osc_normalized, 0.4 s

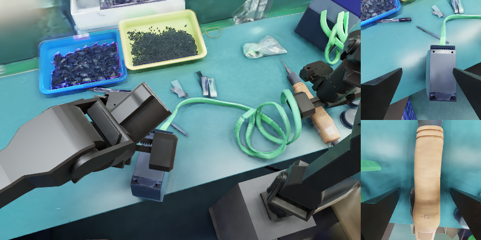R 192 -492 15, -3 3 -100, 8 -100 -3, 86. L 180 -24 166, 31 -16 -94, -43 -90 1, 86. Camera -3 -66 683, 37 -11 -92, -28 -96 1

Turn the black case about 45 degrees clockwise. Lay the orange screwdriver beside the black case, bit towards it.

[0.000, 0.000, 0.000, 0.000, 0.000, 0.000, -1.00, -0.251, -0.109, -0.079, 0.070, 0.009, -0.081, -1.00]
